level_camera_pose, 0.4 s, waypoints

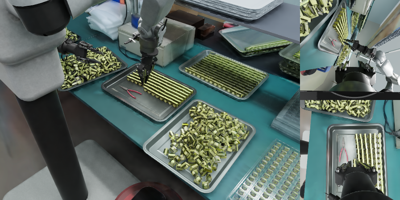R -29 710 948, -11 99 9, 65 0 76, 18. L -221 584 961, 90 9 -43, 24 -92 31, 39. Camera 764, 0 65 76, 100 0 0
R493677487489599509565500576018 L445646490590509457524408531039

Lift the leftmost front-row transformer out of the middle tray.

R495681487489599509565500576017 L446649489590506456525411539038
